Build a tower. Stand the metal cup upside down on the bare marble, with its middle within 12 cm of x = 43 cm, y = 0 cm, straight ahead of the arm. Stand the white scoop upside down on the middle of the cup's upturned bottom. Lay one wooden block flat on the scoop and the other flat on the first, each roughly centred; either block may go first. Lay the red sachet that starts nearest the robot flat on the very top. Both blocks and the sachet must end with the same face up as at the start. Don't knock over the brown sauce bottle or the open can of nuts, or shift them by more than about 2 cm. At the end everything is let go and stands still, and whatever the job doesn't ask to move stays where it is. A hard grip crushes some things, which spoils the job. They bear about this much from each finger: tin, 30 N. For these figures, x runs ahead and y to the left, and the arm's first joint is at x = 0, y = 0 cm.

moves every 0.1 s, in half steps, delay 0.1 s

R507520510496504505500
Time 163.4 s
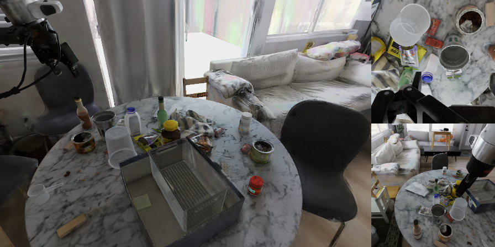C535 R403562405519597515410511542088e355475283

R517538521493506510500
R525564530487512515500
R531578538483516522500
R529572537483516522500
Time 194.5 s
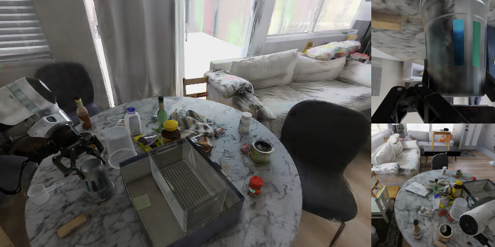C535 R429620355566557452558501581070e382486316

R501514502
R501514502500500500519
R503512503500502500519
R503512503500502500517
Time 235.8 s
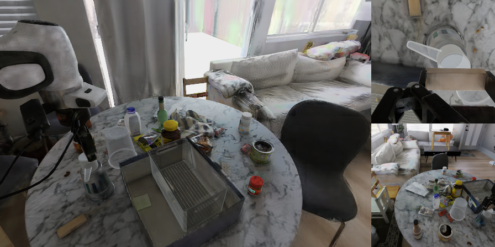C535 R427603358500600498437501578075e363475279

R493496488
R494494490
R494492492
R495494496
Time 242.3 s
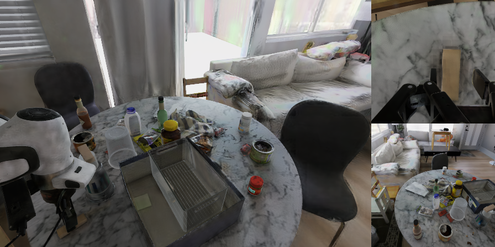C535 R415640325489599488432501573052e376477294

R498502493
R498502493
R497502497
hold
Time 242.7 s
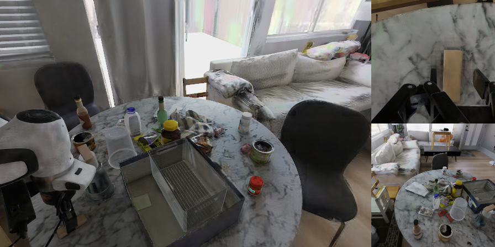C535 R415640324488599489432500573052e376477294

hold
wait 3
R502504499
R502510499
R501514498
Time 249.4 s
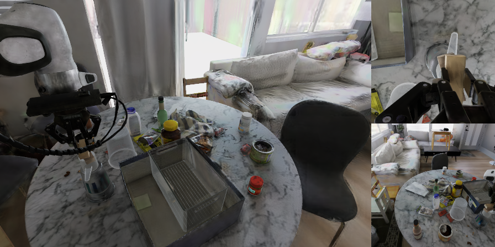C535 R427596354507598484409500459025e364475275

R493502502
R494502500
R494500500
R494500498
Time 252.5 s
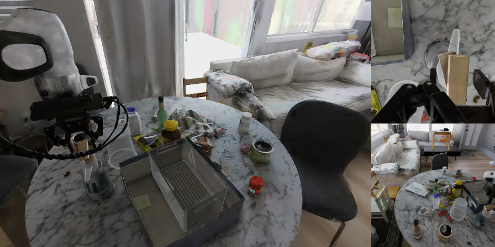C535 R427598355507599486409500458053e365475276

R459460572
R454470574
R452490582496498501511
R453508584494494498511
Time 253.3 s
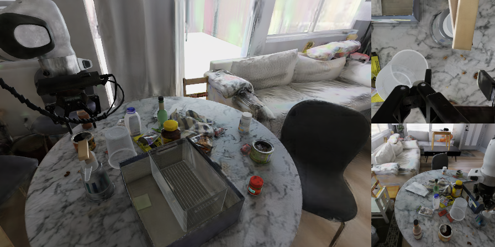C535 R419594375510598486413501450064e367475287

R471546587496484493500
R477540573498486493500
R483544574494484492500
R489546576492482492500
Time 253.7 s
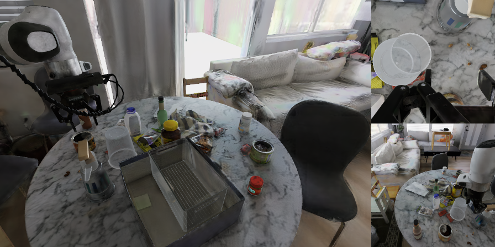C535 R415599385513598485418502443064e368477297

R492550581490480491500
R496558586488478492500
R500566587486478492500
R504556574488484492500
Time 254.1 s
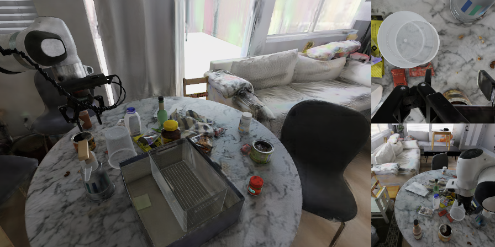C535 R414606395517597482423502436064e370480309

R509562565490486493500
R510564559491488495500
R511566549493492496500
R513568543497494497500
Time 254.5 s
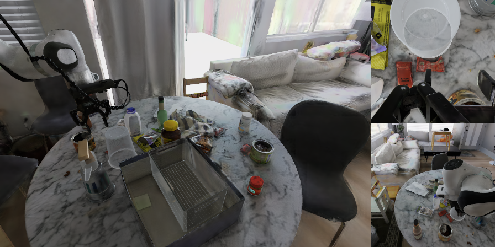C535 R415616403520596479428500431064e371487322

R511564534
R511560526
R512552516
R513546512
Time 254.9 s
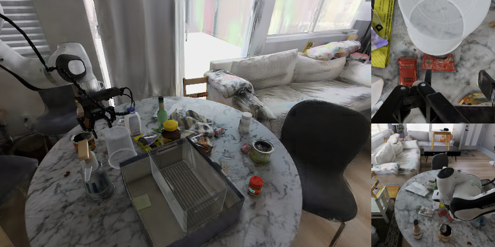C535 R417626407521595478429499430064e373492330

R512542508
R511538505
R509538505
R510538503
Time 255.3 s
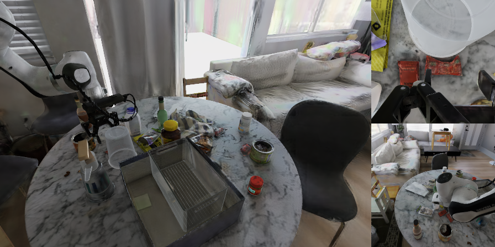C535 R419632408521595478429499430064e374496334

R507526504
R508524502
R506520502
R506520502
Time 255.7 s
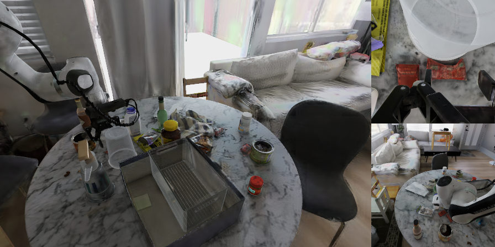C535 R420637407521595478429499430064e375498336

R503514503
R504514501
R504514501
R504516501
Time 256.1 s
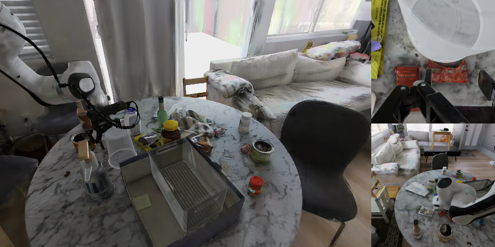C535 R420640407521595478429499430064e376499337

R504518501
R504514501
R501508502
hold
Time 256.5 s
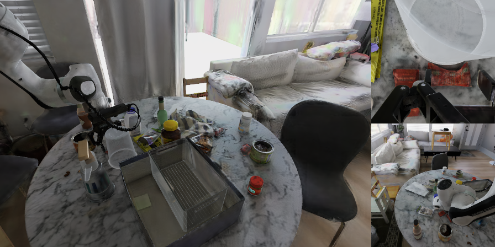C535 R421642407521595478429499430064e376500338

R501498504
hold
hold
hold
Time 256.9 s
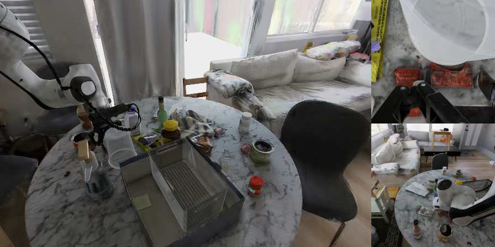C535 R422642407521595478430499429064e376500338

hold
hold
R496500499
R496500499
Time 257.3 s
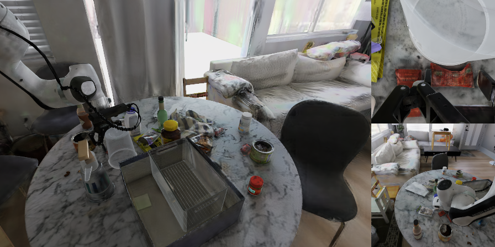C535 R422642407522595478430500429064e376500338

R496500499
hold
hold
hold
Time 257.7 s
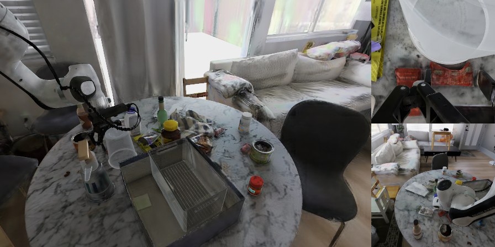C535 R421642407522595478429500429064e376501338

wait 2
R501506496
R502512494
R502518494
R504522495
R505520495
R505518495
R507514496
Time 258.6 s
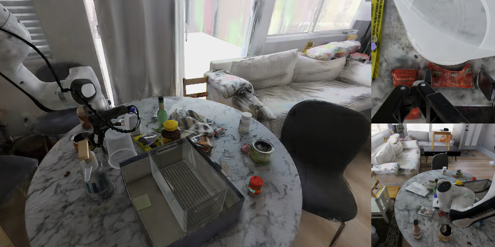C535 R421645407522595478429500429064e376502339

R507510498
R507508498
R507508498
R507508498
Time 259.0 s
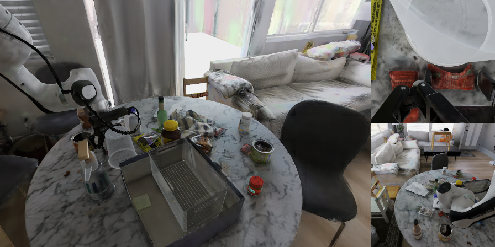C535 R421646407522595478429500429064e376502340

R507508498
R507508498
R507508498
R507508498
R507508498
R505508497
R505508497
R503508497
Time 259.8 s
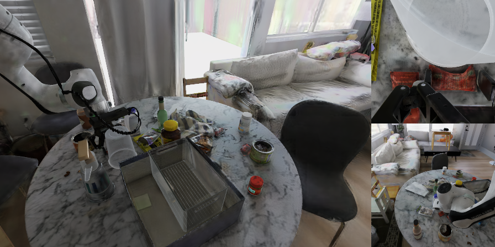C535 R422646407522595478429500429064e377502340

R503508497
R501508496
R501508496
R501508496
R501508496
R501508496
R501508496
R501508496
R501500496
R501494496
R501494496
R501494496
R499494496
R499494498
R499494498
R499494498
R499494498498500499472
R499494498498500499472
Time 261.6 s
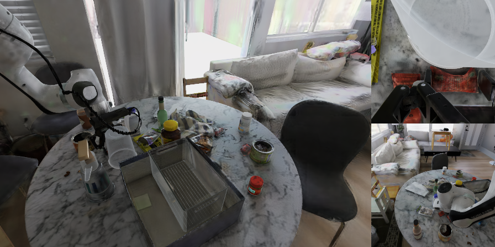C535 R422646407522595479429501429063e377502340

R497494497498500499474
R497498497498500499483
R497498497498500499485
R497498497498500499485
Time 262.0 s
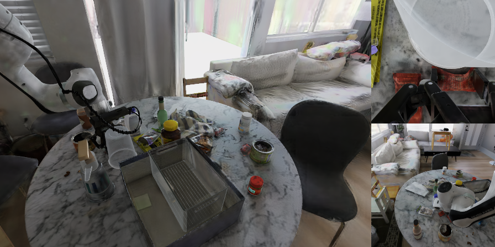C535 R422646407522595478429501429051e377502340

R497498497499500502485
R497498497
R497498497
R497498497
R497498497
R487478501
R478456504
R462420504
R449390504
R439360489
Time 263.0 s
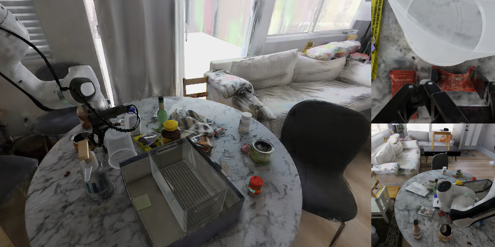C535 R420641406522595477430499429051e376499337

R433344473
R444340447504504499490
R457340425504506499490
R479354407507510498490
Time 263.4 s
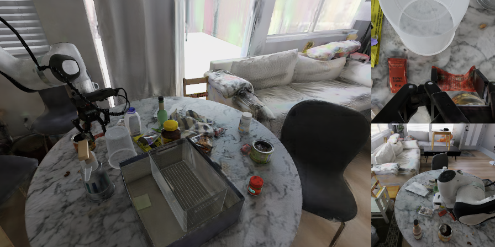C535 R412621402522595476430498429051e371489325

R496366397509512498490
R511386395509514496490
R521402398509516496490
R527420406507520496490
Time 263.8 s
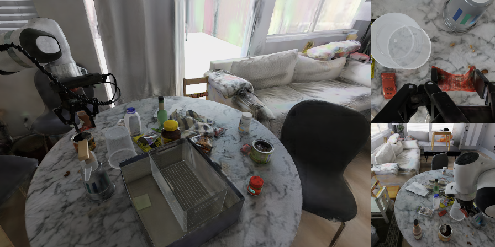C535 R411603388521595475426499433051e368479306

R528432416507520498490
R528444429507520498490
R530454438507520498490
R528462446505520497490
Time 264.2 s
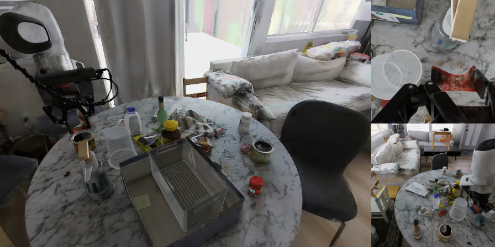C535 R415594375519595474420500440051e366476292

R528468452505520497490
R527476458504520499490
R527480464504518499490
R528484468504518499490
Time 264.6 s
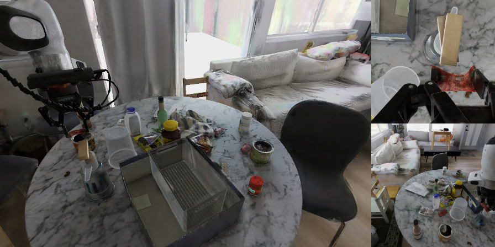C535 R418591366516595472414499448051e366475285

R527486472504516499490
R526490474505514497490
R525492476505514497490
R519492485505510497490
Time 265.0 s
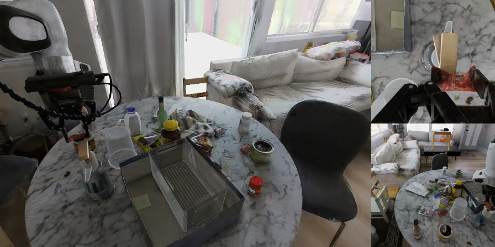C535 R421591360513595470411498455051e366475283

R520494487505506497490
R520496489505504497490
R521496491505502497490
R519494497505502497490
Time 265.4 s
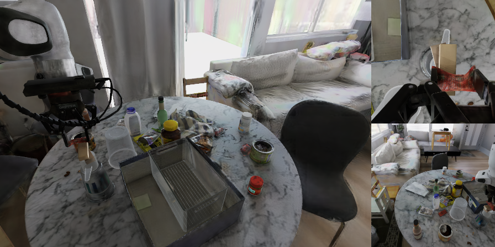C535 R423592357512594469409498458051e366475281

R520496502507500496490
R520500504507500496490
R520502502507500496490
R522506504509500496490
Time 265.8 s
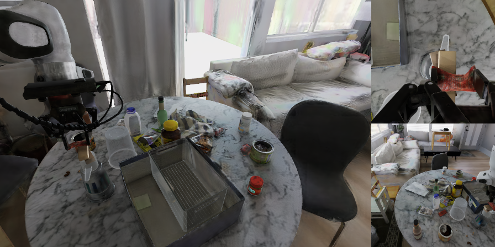C535 R424593354512594468409497458051e366475281

R521502508509500496490
R518498511509498496490
R517494515509498496490
R516492517509498496490
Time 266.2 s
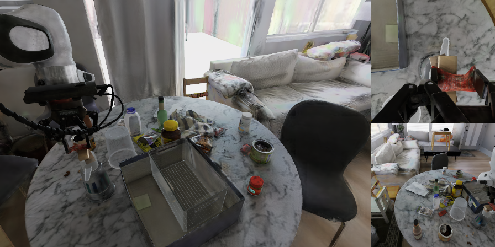C535 R424595353512594468409497459051e366475281

R516490517509498496490
R516490517509498496490
R513492514507498498490
R508494508
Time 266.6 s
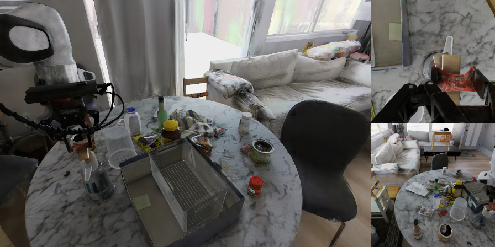C535 R425594354513595470409499458051e366475280

R505496505
hold
hold
hold
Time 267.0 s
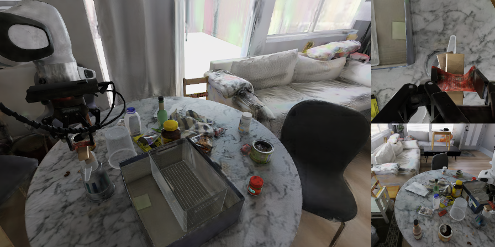C535 R426593355513595472409500458051e366475280

hold
R495504505
R490506507
R492512506
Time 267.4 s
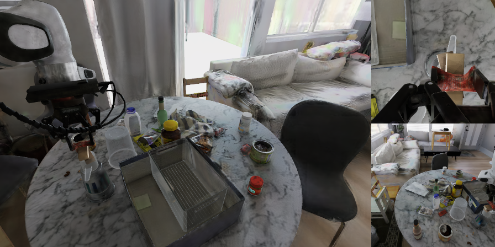C535 R426593355513595472410500457051e366475280

R493520504
R495520503
R498518501
R498512501
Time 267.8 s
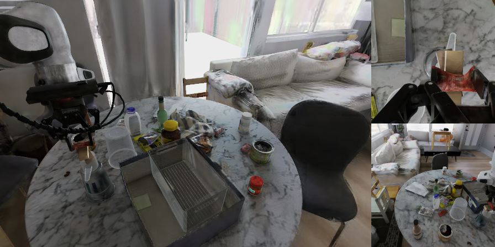C535 R425594356513595472410500457051e366475280

R499510502
R499508502501504498529
R499508502501504498529
R498506501501504498529
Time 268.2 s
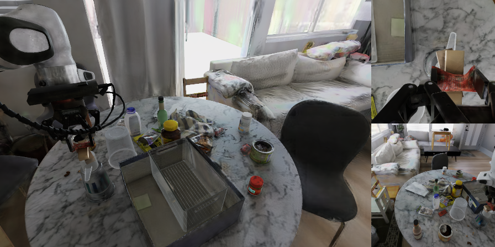C535 R425595356513595472410500457055e366475281

R498504499500504500521
R500500500500502500512
R500500500
hold
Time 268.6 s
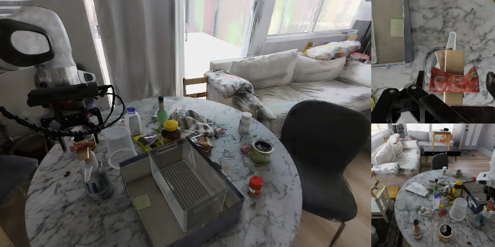C535 R425596356513595472409500458080e366475281

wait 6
R499484502
R499468502
R499438504
R498412501
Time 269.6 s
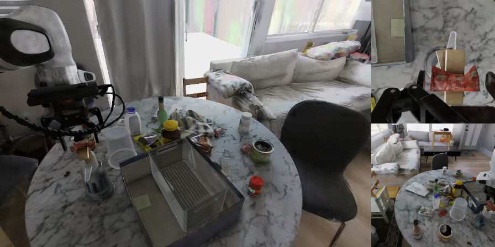C535 R425595356514595473409501458080e366475280

R494386500
R489372501
R487382501
R485396500
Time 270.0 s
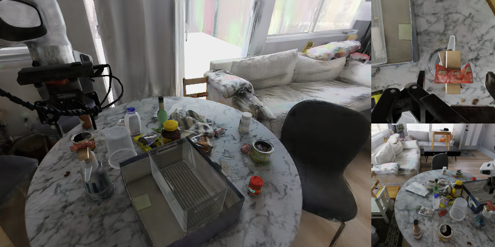C535 R426582357515595473409503460080e364475275

R486432498497496503500
R486460498496496505500
R486480498496496505500
R488488499496496505500
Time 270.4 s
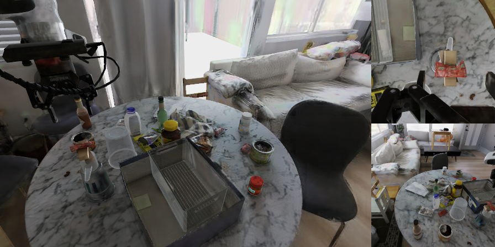C535 R426572357515595474409504460080e363475271

R488490499496496505500
R488490499496496505500
R492490500496496505500
R496492501
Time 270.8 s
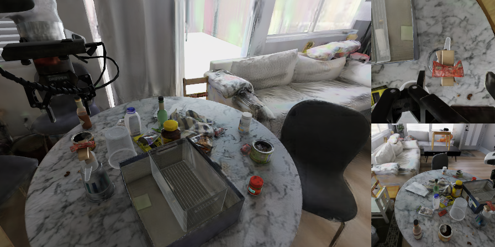C535 R425572357514595473409502459080e363475271

R500494500
hold
hold
hold
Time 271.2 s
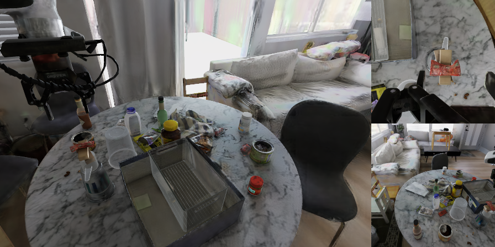C535 R424570357513595473409500458080e363475271

hold
hold
hold
hold
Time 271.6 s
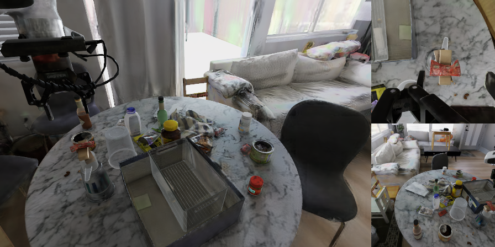C535 R424571357513595472409500458080e363475271

hold
hold
hold
hold
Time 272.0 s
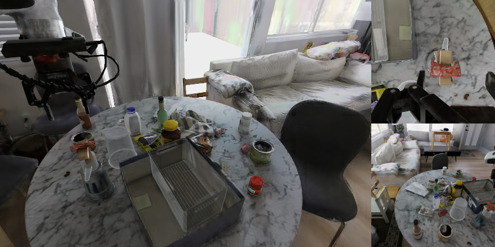C535 R425571356513595472409500458080e363475272

hold
hold
hold
hold
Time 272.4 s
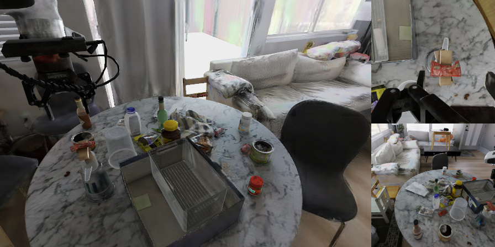C535 R425571357513595472409500458080e363475272

done
